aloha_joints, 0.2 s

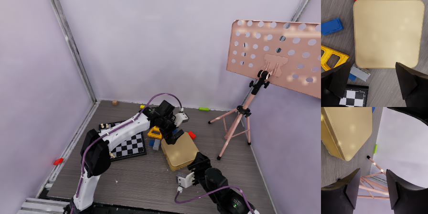R joints 42 34 20 -11 15 -83, 245 -187 165, 82 40 -40, 36 18 91, 50. L joints -41 120 112 -46 14 18, 372 -54 153, 26 -55 -79, -89 -45 2, 85. Camera -89 -22 828, 71 5 -71, 9 -100 3
[-0.707, 2.100, 1.946, -0.804, 0.249, 0.310, 0.99, 0.737, 0.593, 0.349, -0.184, 0.264, -1.456, 0.58]

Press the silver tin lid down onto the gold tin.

[-0.703, 2.036, 1.971, -0.798, 0.290, 0.309, 1.00, 0.737, 0.593, 0.349, -0.184, 0.264, -1.456, 0.57]
